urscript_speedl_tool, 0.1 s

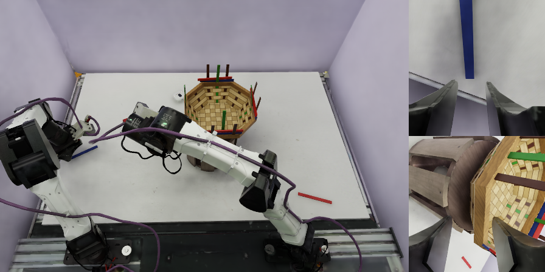R -54 676 464, 10 64 76, 46 -70 54, 43. L -495 894 501, 20 98 10, 51 -2 -86, 31. Camera 927, 1 84 55, 100 -1 0

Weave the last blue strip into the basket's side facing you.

speedl(in_tool([-0.008, 0.018, 0.027, -0.02, 0.02, 0.04]), a=5) # right
rq_move(126) # right
speedl(in_tool([0.000, 0.000, 0.000, 0.00, 0.00, 0.00]), a=5) # left
rq_move(162) # left
